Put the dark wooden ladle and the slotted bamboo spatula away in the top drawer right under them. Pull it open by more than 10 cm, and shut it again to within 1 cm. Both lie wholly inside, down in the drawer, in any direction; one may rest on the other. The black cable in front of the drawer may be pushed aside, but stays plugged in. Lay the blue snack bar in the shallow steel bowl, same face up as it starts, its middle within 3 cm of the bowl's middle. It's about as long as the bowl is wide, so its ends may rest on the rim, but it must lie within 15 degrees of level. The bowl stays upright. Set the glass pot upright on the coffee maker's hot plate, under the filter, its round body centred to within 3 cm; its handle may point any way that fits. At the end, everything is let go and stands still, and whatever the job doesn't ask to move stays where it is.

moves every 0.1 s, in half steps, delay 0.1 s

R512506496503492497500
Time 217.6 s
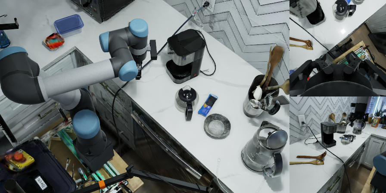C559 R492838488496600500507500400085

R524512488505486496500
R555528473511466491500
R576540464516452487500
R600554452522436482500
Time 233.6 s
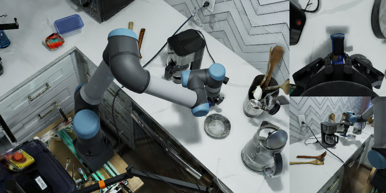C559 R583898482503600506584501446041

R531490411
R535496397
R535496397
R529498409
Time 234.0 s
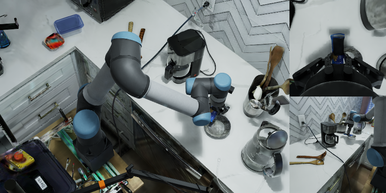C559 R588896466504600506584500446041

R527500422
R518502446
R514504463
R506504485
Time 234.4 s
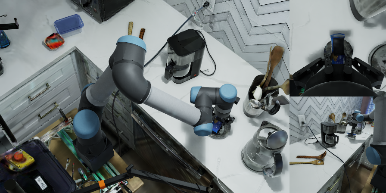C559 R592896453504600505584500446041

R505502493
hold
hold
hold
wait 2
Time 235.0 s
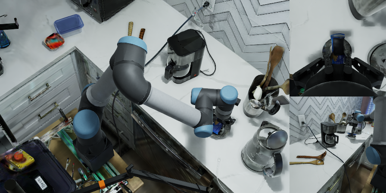C559 R592896452504600506584500446041

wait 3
R498508501
R497514500
R496524501
R494528502
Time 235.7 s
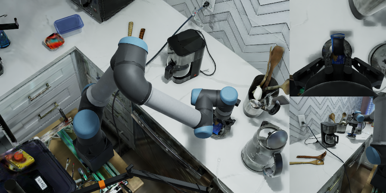C559 R593898452504600506584500446041

R494526502
R494520502
R496512501
R496508501
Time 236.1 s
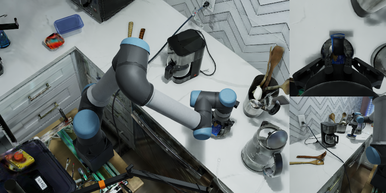C559 R592901452504600506584500446041

R497504503
R497504503
hold
hold
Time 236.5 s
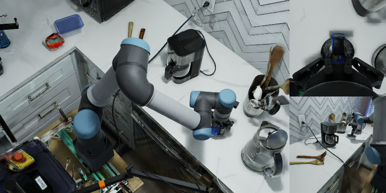C559 R592902452504600506584500446041

hold
R498498501500500500524
R498498501500500500524
R500498500500500500524
R500496500500500500517
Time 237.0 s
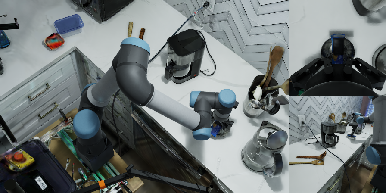C559 R591902452504600506584500446054

R500484500500500500505
R500472500
R497452503
R491440505499504498500
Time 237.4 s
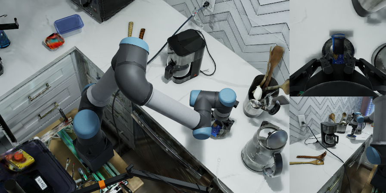C559 R591900452503600506584501446065

R461446516499512498500
R435462525500520500500
R398476536498530501494
R382478542498536501494
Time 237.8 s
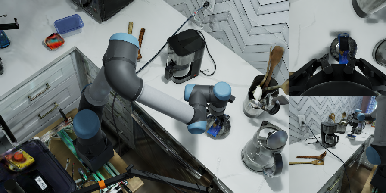C559 R583892456503600506579501439064

R369482548498540501492
R370482546498540501500
R370486549497542503494
R370488549496542501500
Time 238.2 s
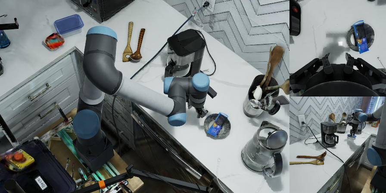C559 R559889465503600505561502421055

R370492552496540501494
R370494552497540500500
R372498555498540501494
R372502555498540501500
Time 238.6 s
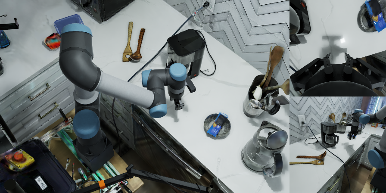C559 R535888475503600503539502408049

R375504558497538503495
R373508559497538503500
R376510562497538503495
R376512562498540501500
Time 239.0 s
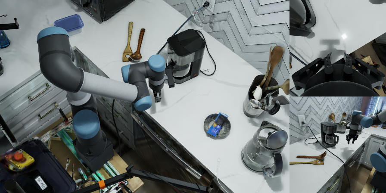C559 R512890486501600502515502401043

R376514562497540500495
R376516562499540498500
R377520561502540496495
R380522562504540492500
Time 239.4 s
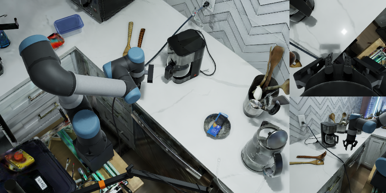C559 R489893498501600502490502401038

R380528562509542485500
R383534562512544480500
R383542559517546473500
R387546558519546469500
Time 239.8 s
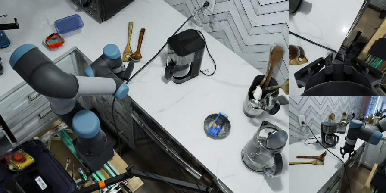C559 R467898510511599507464510407035

R389552557522546464500
R390554555524548460500
R401560549524544460495
R414562544525538461495
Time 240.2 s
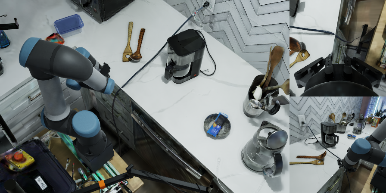C559 R446908521536592514443533424035

R441570532525526467495
R456574525526518471500
R481582515525508477500
R492586509525502480500
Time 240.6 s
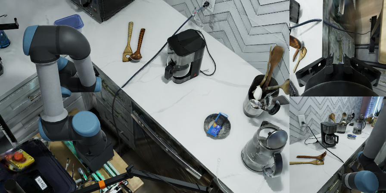C559 R434921527555581520441555441030

R504582502522498482500
R506574501519498485500
R506550501512498490500
R504534502509498492500
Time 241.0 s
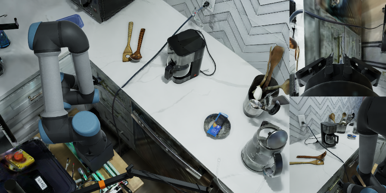C559 R434935527563572531447568449030

R504512502505500496500
R503504500
R503498500
hold
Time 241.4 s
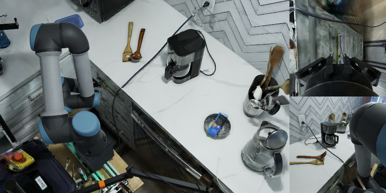C559 R434938527564570533449570451030

R504498502
R504496502
R503498500
hold
hold
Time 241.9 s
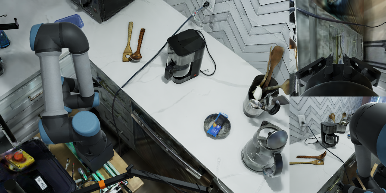C559 R434938527564569533449571451030

hold
R509508505
R519518510
R528528516
R531534516
R527532514
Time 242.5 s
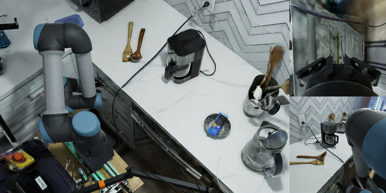C559 R438941529565569533449571451030

R522530511
R516524510
R515524509
R512520508
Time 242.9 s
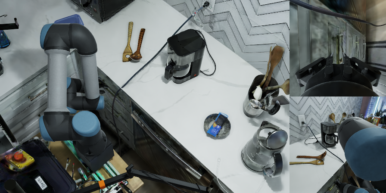C559 R442946531565569533449571451030

R511520507
R507514505
R501508502
R497504500
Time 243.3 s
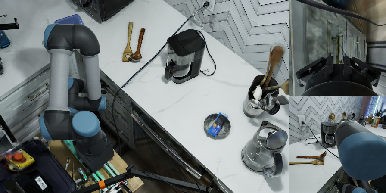C559 R445948532565569533449571451030

R497504500
R497504500
R497504500
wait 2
R499504498
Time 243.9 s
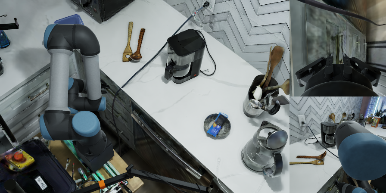C559 R444948532564569533449571451030

R497508497
R493510495
R491508492
R486504489
R483502483
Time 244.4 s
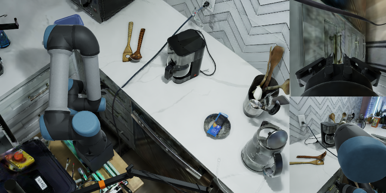C559 R443950531564569533449571451030

R470502470
R460500460
R447500448
R442500441
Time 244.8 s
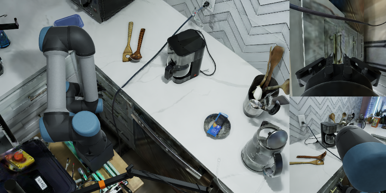C559 R438950527564569533449571451030

R438500437
R437500435
R441498440
R445498445
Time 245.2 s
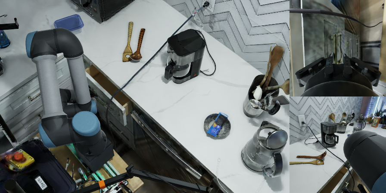C559 R427950516564569533449571451030

R456498456
R464498462
R477498475
R483498483
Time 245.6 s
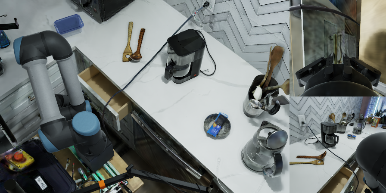C559 R419950508564569533449570451030

R494498492
R496496495
hold
hold
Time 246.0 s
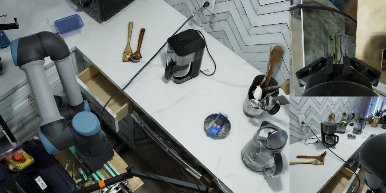C559 R418950507564569533449571451030

hold
hold
R493488495
R487478493
R484444500500498500484
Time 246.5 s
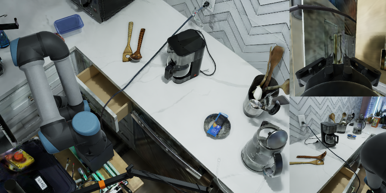C559 R417949506564569533449570451030

R486418509498498501484
R493392523490496519478
R497388531479494538491
R507392541469492554488
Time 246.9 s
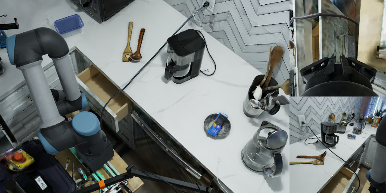C559 R415935508559575531445565447009

R511400542465490559495
R530428553467492558495
R545450559470494558500
R555482561474498550500
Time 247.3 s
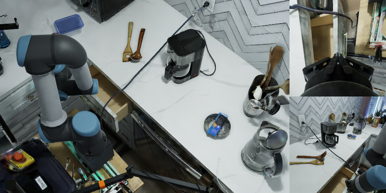C559 R418919516527595514431529433001

R554494557477498545500
R537526539484498528499
R523544525491498518499
R504554505497500505499
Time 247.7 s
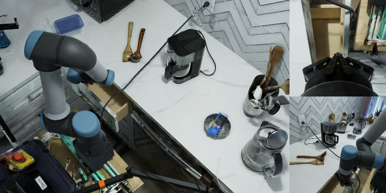C559 R426920525502600501428502430001

R497546500
R487528487
R479514481
R472502471
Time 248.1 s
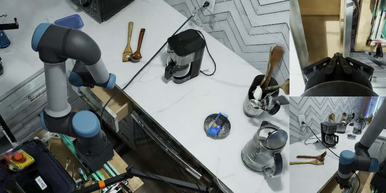C559 R425927524500600500428500430001

R466500468
R459500459
R452500454
R456500456
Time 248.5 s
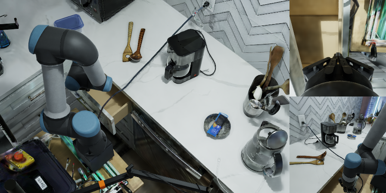C559 R419928518500600500428500431001

R460500460
R472500471
R477498478
R490498488
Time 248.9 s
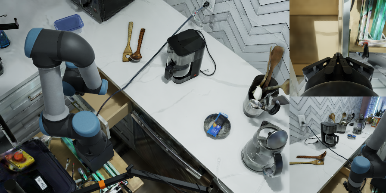C559 R413928512500600500428500431001

R495498494
hold
hold
hold
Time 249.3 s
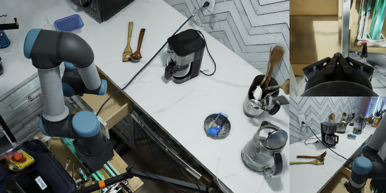C559 R412928511500600500428500431001

hold
hold
R505490503
R510480510
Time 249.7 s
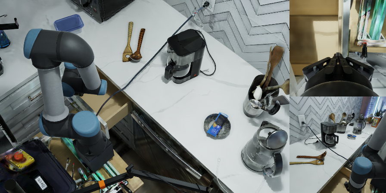C559 R412927511500600500428500430001

R521446519
R526420525
R544402542502480499499
R559408553500462500499
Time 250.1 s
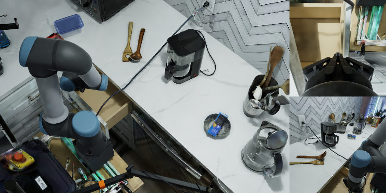C559 R415918514500600499429500430001

R581416568500440500499
R592422575501432502499
R596428580503424500499
R596432580503424500499
